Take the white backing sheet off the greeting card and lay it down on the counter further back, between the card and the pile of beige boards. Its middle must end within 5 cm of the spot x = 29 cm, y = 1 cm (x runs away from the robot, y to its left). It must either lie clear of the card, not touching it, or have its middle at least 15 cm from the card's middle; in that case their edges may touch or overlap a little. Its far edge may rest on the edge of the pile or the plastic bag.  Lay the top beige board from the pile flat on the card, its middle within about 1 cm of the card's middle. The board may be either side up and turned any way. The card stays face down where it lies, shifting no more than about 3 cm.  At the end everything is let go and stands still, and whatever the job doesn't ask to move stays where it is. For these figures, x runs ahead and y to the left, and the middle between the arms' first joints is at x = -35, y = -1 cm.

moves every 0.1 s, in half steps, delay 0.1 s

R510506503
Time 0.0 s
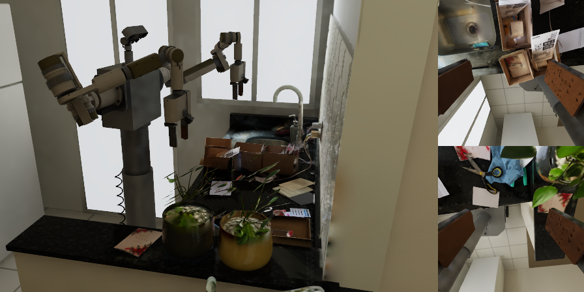C520 R465620592499600502465501406084 L527619770501600502465503406084

R532530507496500501500
R563558521492498503500
R587590540488494502500
R603620565488492502500
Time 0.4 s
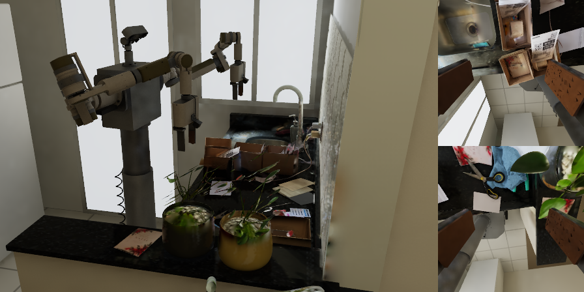C520 R475627595499600498465497406084 L527619770501600502465503406084

R607646593490488502500
R603668622492484501500
R588682651494482500500
R568684678499480498500
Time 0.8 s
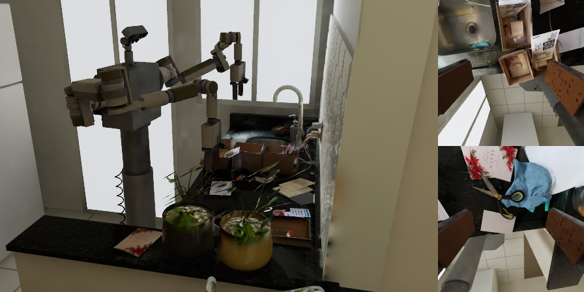C520 R498657616501600490473491404084 L527619770501600502465503406084

R543676697503478497500
R518660704507480495500
R499634699509480497500
R485604674509484497500
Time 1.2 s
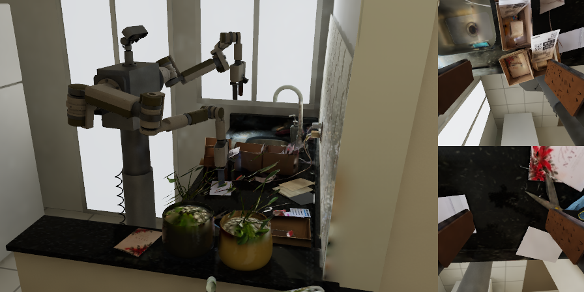C520 R507690656506600494486495401084 L527619770501600502465503406084

R482574637509488497500
R485544582506492498500
R492518531
R497506503
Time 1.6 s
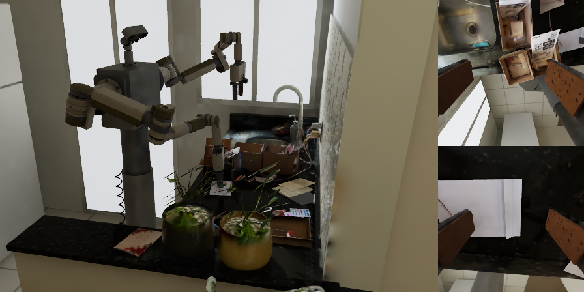C520 R504703680509600500493500400084 L527619770501600502465503406084

R499504496
R499504498
R501504497
R501504497
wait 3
R499510496500500500460
R500516494500500500460
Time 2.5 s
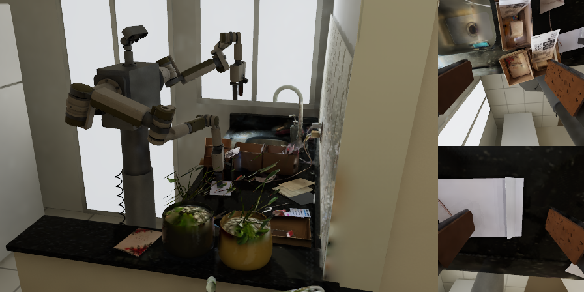C520 R504704680509600499492500400074 L527619770501600502465503406084

R498520494500500500460
R498518494500500500472
R498516494500500500487
R498514494
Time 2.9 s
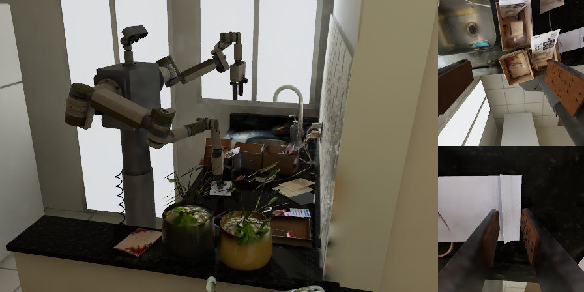C520 R504707679509600499492500400024 L527619770501600502465503406084

R499512496
R499510496
R499510496
R499510496
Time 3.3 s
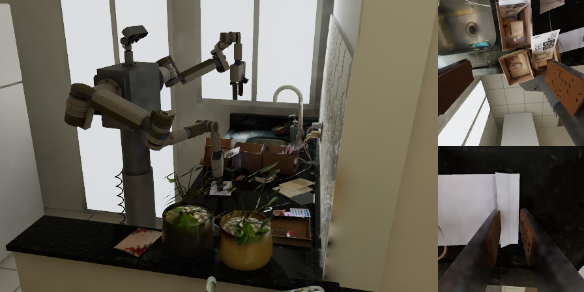C520 R504710678509600499492500400021 L527619770501600502465503406084

R499508496
R501508497
R501508497
R499506498
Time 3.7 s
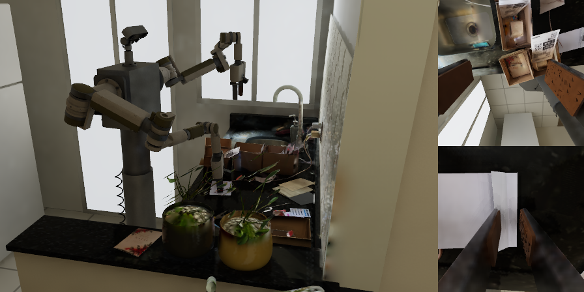C520 R504711677509600499492500400021 L527619770501600502465503406084

R499504498
R499504498
R499506498
R499506498
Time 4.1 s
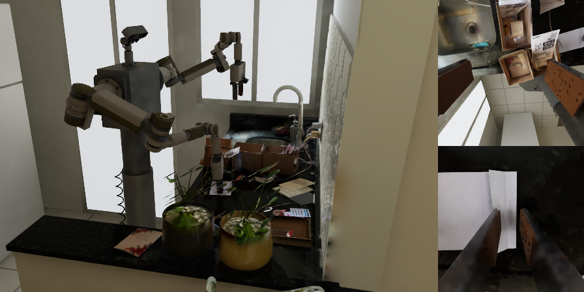C520 R504712677509600499492500400021 L527619770501600502465503406084

R499504498
R499504498
R499506498
R499506498
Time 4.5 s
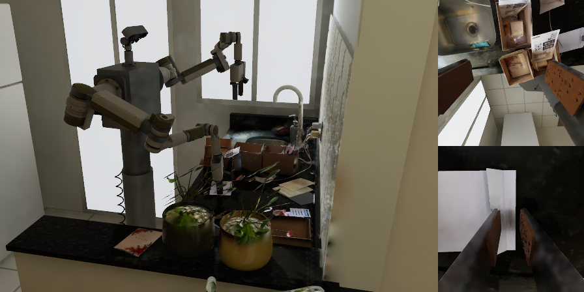C520 R504713676509600499492500400021 L527619770501600502465503406084

R499504498
R499504498
R501504497
hold
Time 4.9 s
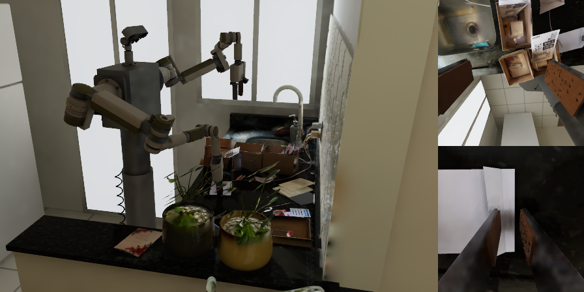C520 R503714676509600499492500400021 L527619770501600502465503406084

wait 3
R500502500
R500504500
R500504500
R498506501
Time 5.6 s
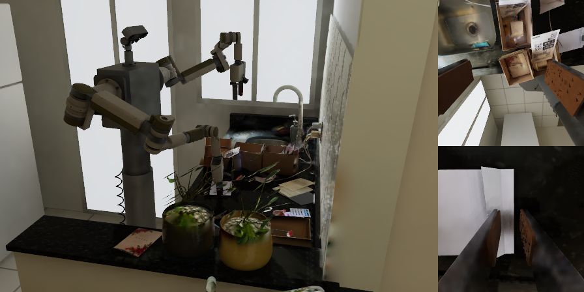C520 R504715676509600499492500400021 L527619770501600502465503406084

R499504503
hold
hold
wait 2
R500500500500498500479
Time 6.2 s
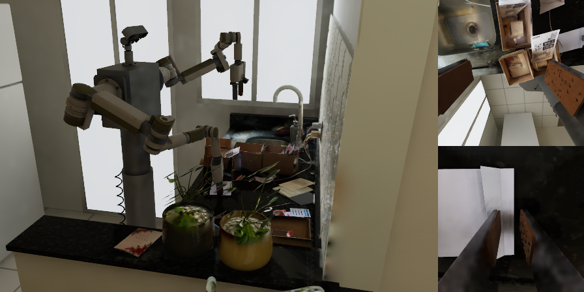C520 R504715676509600499492500400021 L527619770501600502465503406084

R500500500500498500479
R500502500501500502492
R500500500500500500492
R500500500500500500492
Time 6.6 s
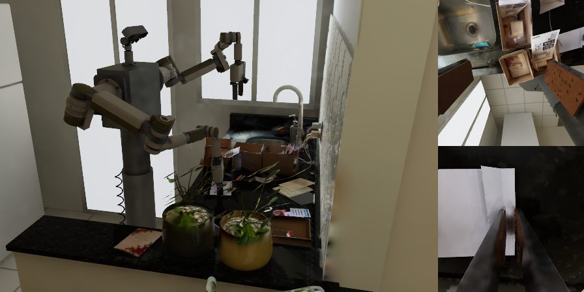C520 R504715676509600499493500400008 L527619770501600502465503406084

hold
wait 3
R502488499
R504476500
R506470500
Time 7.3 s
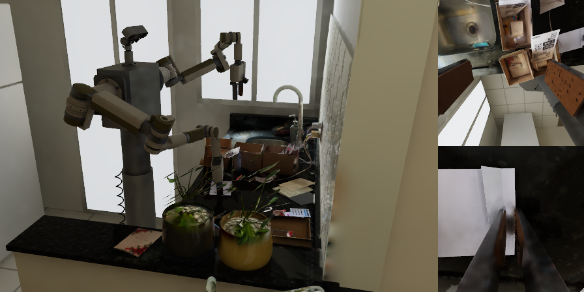C520 R503715676508600500493500400008 L527619770501600502465503406084

R504470500
R504470500
R506470500
R506470500
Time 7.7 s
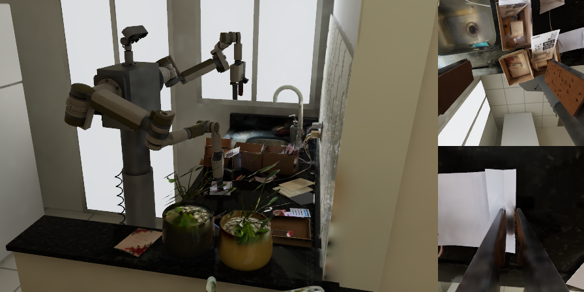C520 R504709676508600500493500400008 L527619770501600502465503406084

R504480500
R503492501
hold
hold
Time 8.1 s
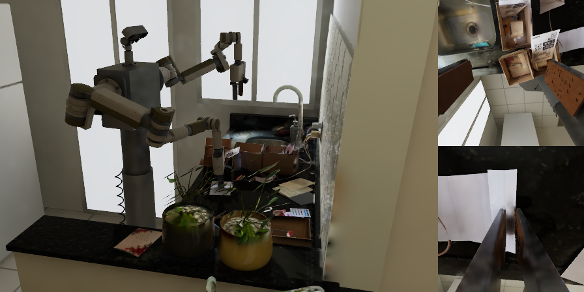C520 R505706676508600500493500400008 L527619770501600502465503406084

hold
R509494495
R517490487501500497492
R522488484
R524488483
R522486485499500498492
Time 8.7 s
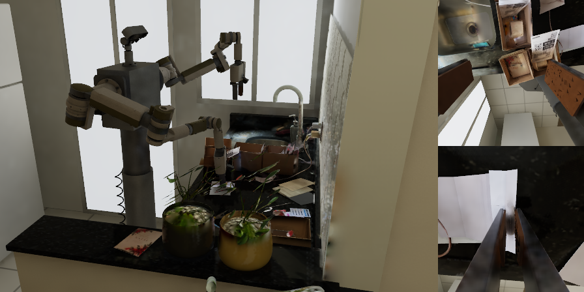C520 R508704674509600500493501400008 L527619770501600502465503406084

R522486485
R522486485499500496492
R516490490
R516498490
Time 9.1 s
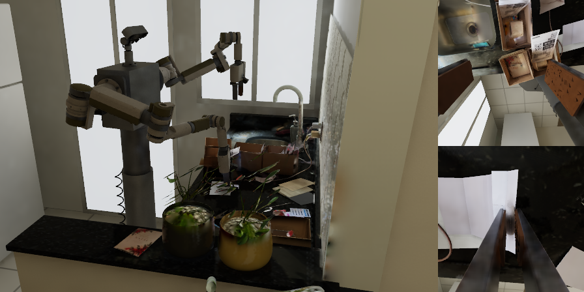C520 R512701671511599500493500400008 L527619770501600502465503406084

R523500487
R525500487499500498492
R525500487
R524500485501500497492
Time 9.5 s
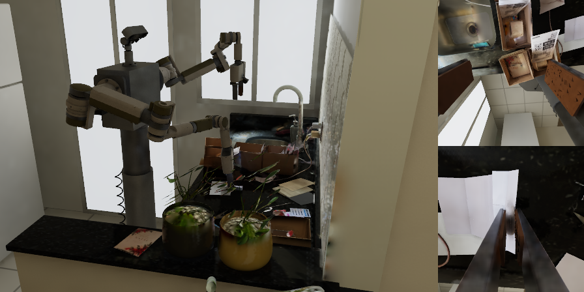C520 R516701668511599499493500400008 L527619770501600502465503406084

R524500485
R524502485
R519500489
R520500491499500498492
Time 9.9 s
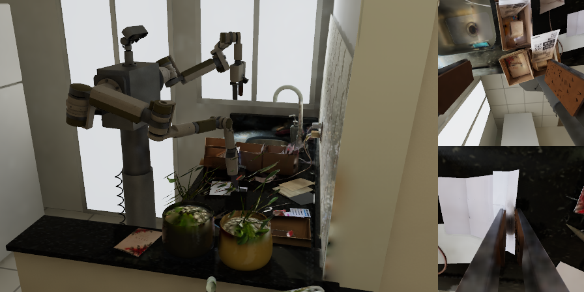C520 R522701665513599500493501400008 L527619770501600502465503406084

R524502489
R525502487499500498492
R525502487
R525502487499500496492
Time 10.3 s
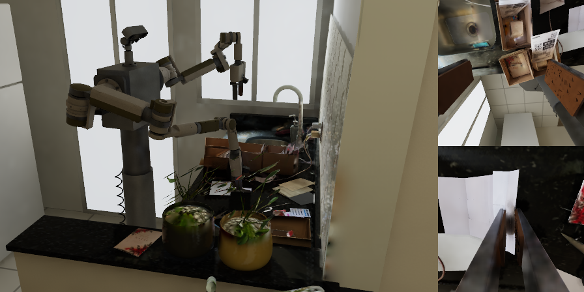C520 R526702663514599499493500400008 L527619770501600502465503406084

R525502487
R523502487
R519502489
R518506491501500497492
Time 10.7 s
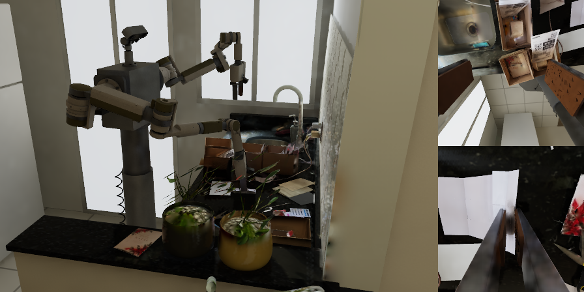C520 R531702660515599499493500400008 L527619770501600502465503406084

R520510491
R521512488
R521512488
R521514488
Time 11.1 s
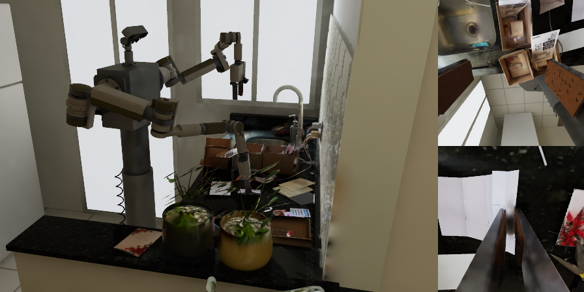C520 R537703657517598499493500400008 L527619770501600502465503406084

R521514488499500498492
R520512491
R516510492
R514510493
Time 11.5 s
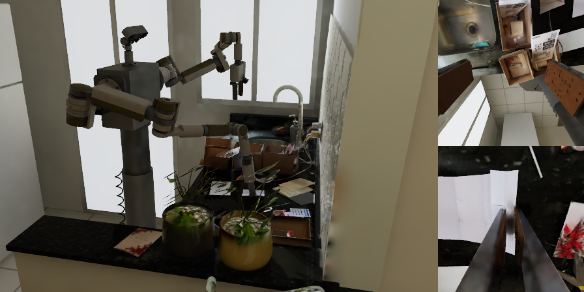C520 R541706655518598499493500400008 L527619770501600502465503406084

R513514495
R511514496
R509512497
R508510497
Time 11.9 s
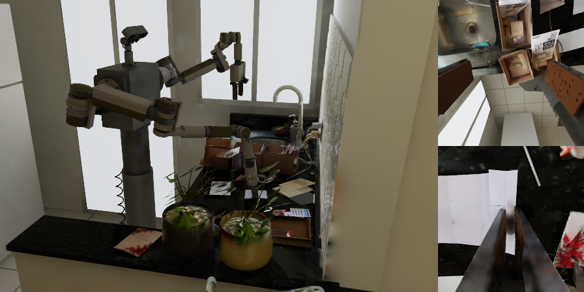C520 R544708653518598499493500400008 L527619770501600502465503406084

R508510497
R508510497
R506508498
R506506498
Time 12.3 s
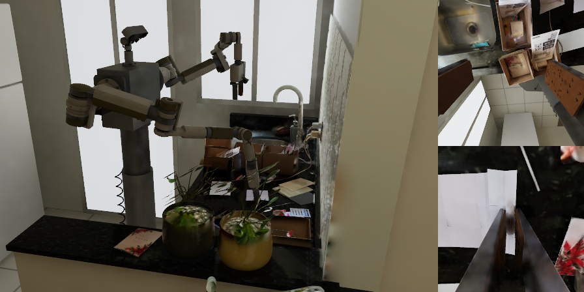C520 R545710652518598499493500400008 L527619770501600502465503406084

R505506496
R504506499
R504506499499500498492
R504504499
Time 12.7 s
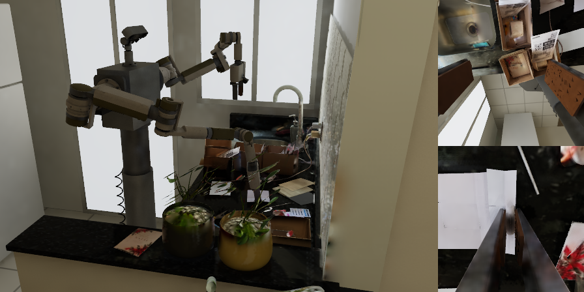C520 R546711652518598499493500400008 L527619770501600502465503406084

R504506499
R504504499
R502504499
R502504499
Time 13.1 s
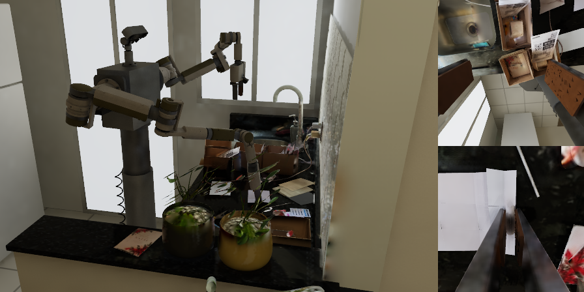C520 R547712651519598499492500400008 L527619770501600502465503406084

R504504499
R502504499
R502504499
R502504499
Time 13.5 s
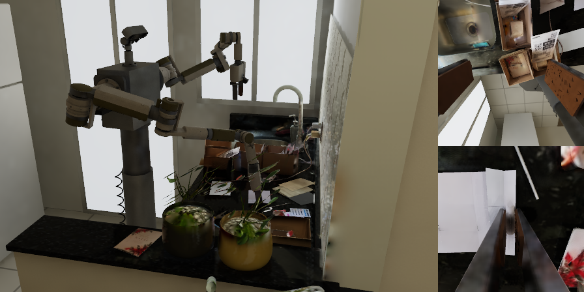C520 R548713651519598498492500400008 L527619770501600502465503406084

R504502499
R504504499
R502504499
hold
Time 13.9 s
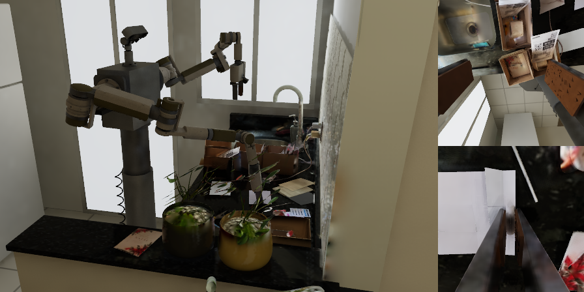C520 R549714651519598498492500400008 L527619770501600502465503406084

hold
hold
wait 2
R502498499500500500540
R502496499500500500540
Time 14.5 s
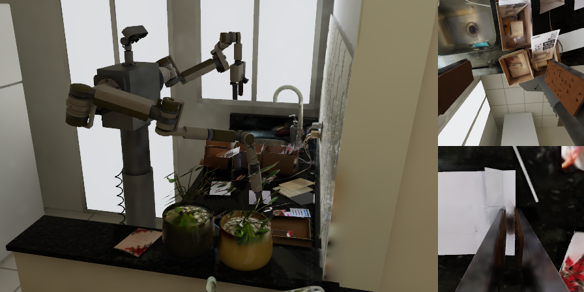C520 R549714651519598499493500400016 L527619770501600502465503406084

R498486501500500500526
R498474501
R497472499
R499470498
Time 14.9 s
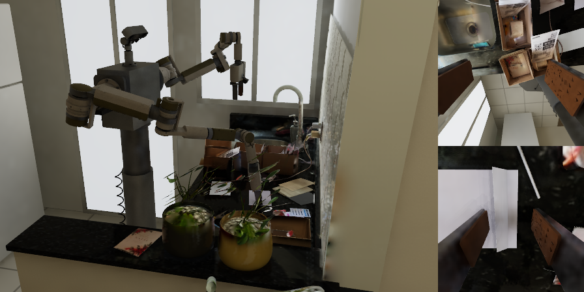C520 R548712652518598499493500400049 L527619770501600502465503406084

R499470496
R499472498
R501484497
R501496497
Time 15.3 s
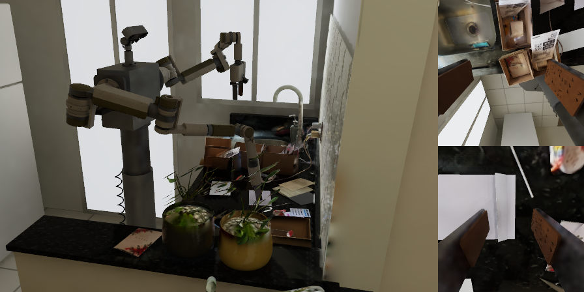C520 R547706651519598499493500400049 L527619770501600502465503406084

hold
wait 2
R500494496502500499500
R498480482506500500500
R492462460513500501500
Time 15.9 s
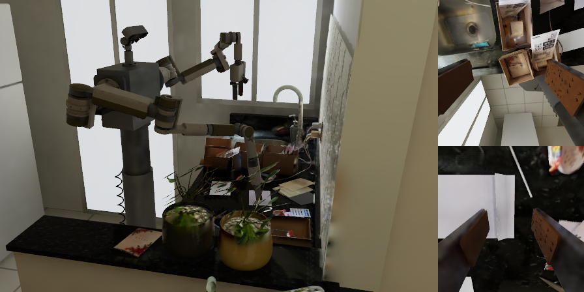C520 R547705651518598500493502400049 L527619770501600502465503406084

R485442442517500500500
R473424433521502499500
R460412432523500500500
R445404433526498501500
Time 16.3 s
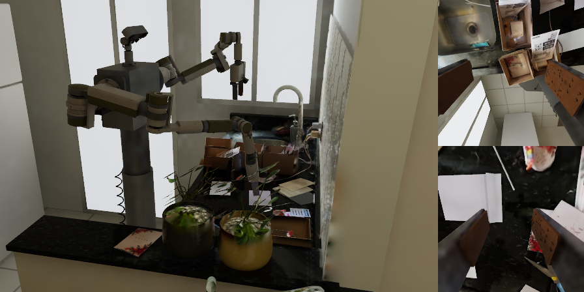C520 R542692641518597515493516401049 L527619770501600502465503406084

R434402441525498499500
R429406452523500498500
R431418464519500499500
R442436475515498499500
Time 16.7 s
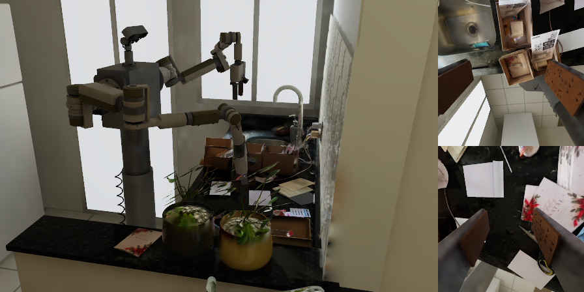C520 R527673631517593532495533406049 L527619770501600502465503406084

R465462485508498499500
R486486492
R499496496
hold
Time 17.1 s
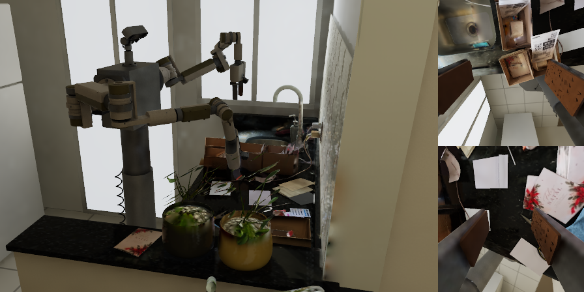C520 R521667629517591537496538408049 L527619770501600502465503406084

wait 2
L502500499
L506502493500504500500
L510504488498508501500
L517506483496512501500
L523508476496514500500
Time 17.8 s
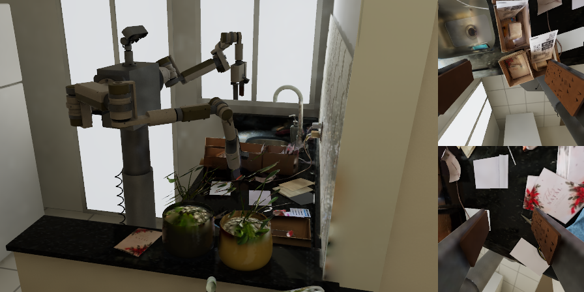C520 R521666629517591537496538408049 L529619768501600501461502408084

L530510472497518499500
L534514466496522500500
L539518460496524500500
L542520459496526500500
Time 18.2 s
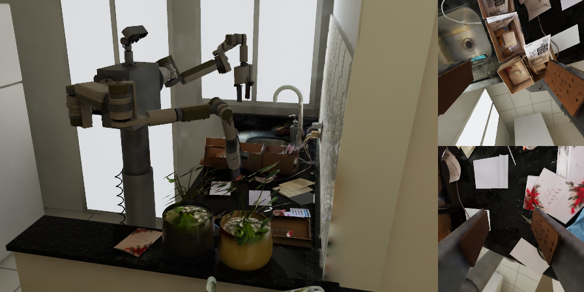C520 R521666629517591537496538408049 L536622762502600498448499415084

L545524456496528500500
L548528452495530498500
L552532449495532498500
L555536448494534496500
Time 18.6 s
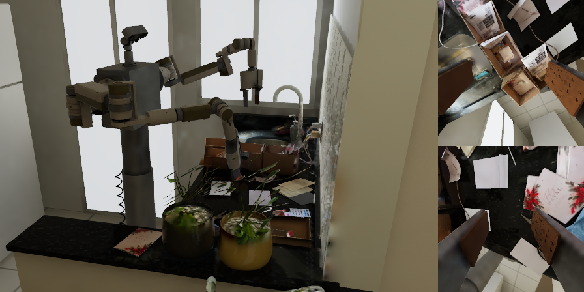C520 R521666629517591537496538408049 L546627752502600493430497429084

L557540445496536495500
L555544448496538495500
L555550446495540493500
L557554447497540492500
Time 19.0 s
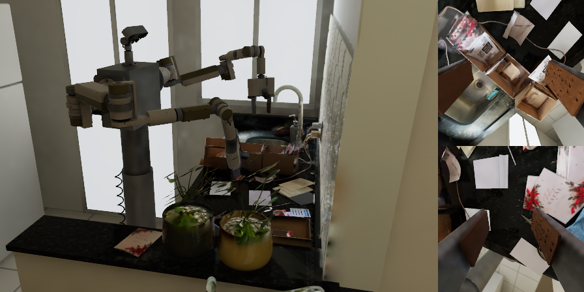C520 R521666629517591537496538408049 L558635741504599488413498452084

L555558448499540492500
L553560446498540490500
L552564449498540490500
L548568452500540489500
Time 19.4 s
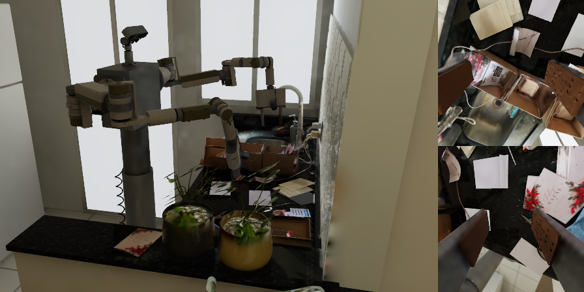C520 R521666629517591537496538408049 L570647730507599485402504481085

L545570454502542489500
L542572457504542488500
L539574460505540490500
L533574462505540490500
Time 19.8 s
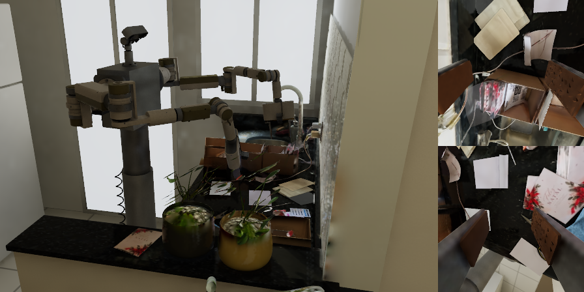C520 R521666629517591537496538408049 L580662721511598484402513513085

L529572464504538488500
L525572469507538489500
L522570473507538489500
L518568474507536489500
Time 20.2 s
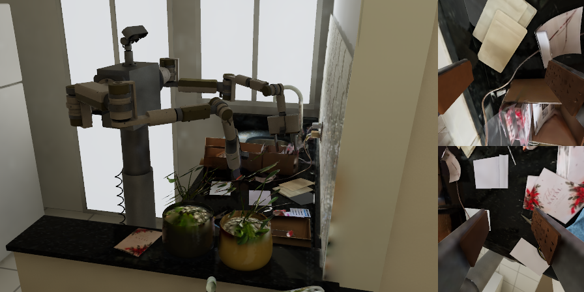C520 R521666629517591537496538408049 L587676714515597483411521542085

L516566479507532491500
L512562481507530491500
L508556482506530493500
L505552485506526493500
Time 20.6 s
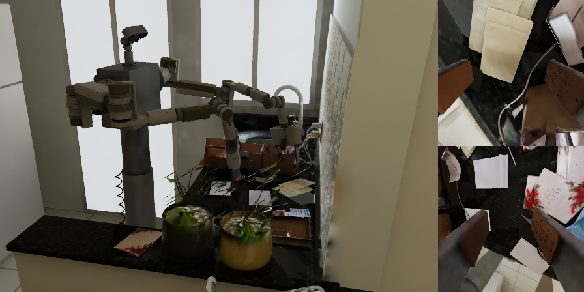C520 R521666629517591537496538408049 L590689709518597484426524563085

L504546488506522493500
L502542489506522493500
L503534490505518496500
L500526494503514497500
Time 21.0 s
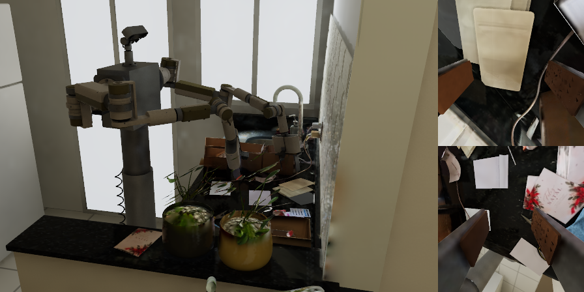C520 R521666629517591537496538408049 L592698707520597485440524576085

L500518496503508497500
L500512500
L499504498
hold
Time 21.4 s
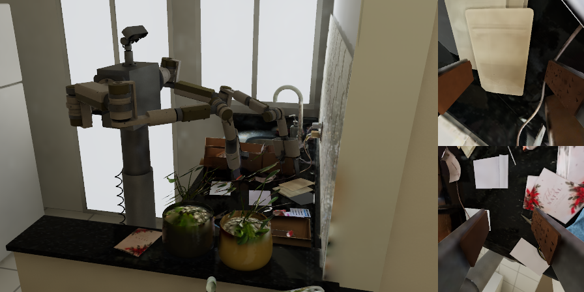C520 R521666629517591537496538408049 L592701706521597486444524579085

hold
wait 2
L497510503500502500460
L493518505500502500460
L491522505500500500460
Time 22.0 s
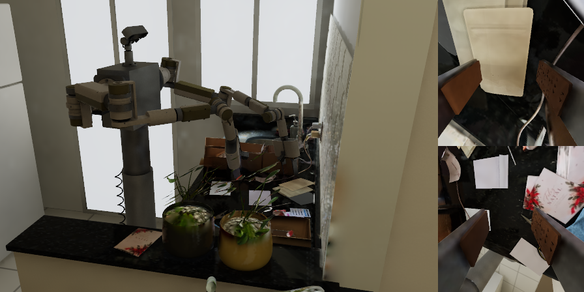C520 R521666629517591537496538408049 L591703706521597485445524580057

L493518505500500500472
L496516506500500500487
L496514506
L495512504
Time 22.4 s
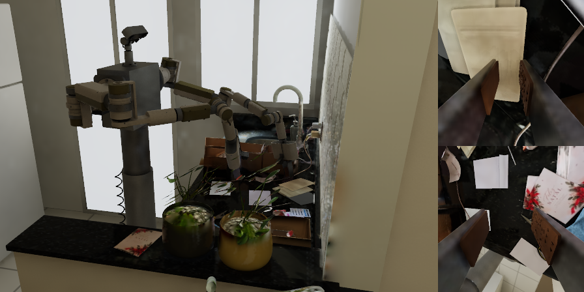C520 R521666629517591537496538408049 L590706707521597485445524580022

L498510501
L498512501
L498512501
L498510501
